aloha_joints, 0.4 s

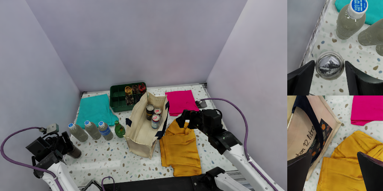R joints 16 54 47 -21 -2 20, 300 -197 231, 83 28 -48, 14 -94 -32, 85. L joints 46 57 49 -36 18 17, 225 471 191, 70 27 -66, 36 -93 0, 57. Camera -42 51 901, 62 -4 -78, -9 -100 -2
[0.801, 0.995, 0.863, -0.637, 0.320, 0.294, 0.66, 0.278, 0.945, 0.825, -0.374, -0.041, 0.356, 1.00]

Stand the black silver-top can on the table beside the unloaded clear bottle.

[0.815, 0.993, 0.728, -0.373, 0.401, 0.309, 0.19, 0.278, 0.945, 0.825, -0.374, -0.041, 0.356, 1.00]
